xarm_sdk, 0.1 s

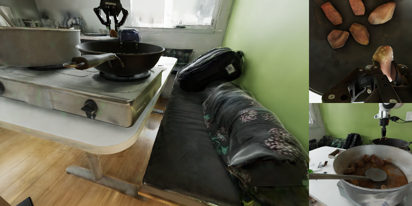R 643 27 269, -3 -3 -100, -65 76 -1, 20. Camera 259 -478 287, 71 50 -50, 60 -80 5
arm.set_servo_cartesian([643.3, 26.7, 269.1, -179.7, -2.3, -139.3])
arm.set_gripper_position(191)

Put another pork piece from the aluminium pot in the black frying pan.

arm.set_servo_cartesian([682.9, 8.2, 237.4, -180.0, 0.0, -135.8])
arm.set_gripper_position(0)
